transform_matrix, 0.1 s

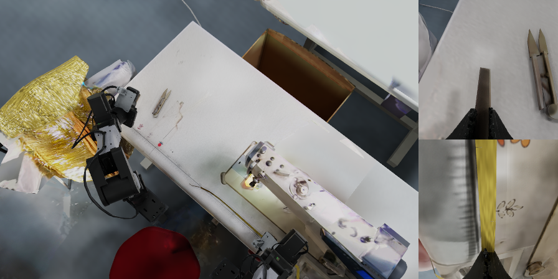R 166 -284 25, 25 -28 -93, 96 0 26, 2. L 219 454 61, 71 22 -67, 24 -97 -6, 12. Camera -8 -98 1341, 23 20 -95, 65 -76 0
right matrix: 0.074 0.964 0.254 0.166 0.961 -0.001 -0.276 -0.284 -0.266 0.264 -0.927 0.025; gripper: 0.002
left matrix: 0.662 0.239 0.711 0.219 0.118 -0.969 0.217 0.454 0.741 -0.059 -0.669 0.061; gripper: 0.012

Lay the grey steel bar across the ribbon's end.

right gripper: 0.000
left matrix: 0.696 0.146 0.703 0.200 0.108 -0.989 0.099 0.420 0.710 0.007 -0.704 0.041; gripper: 0.000
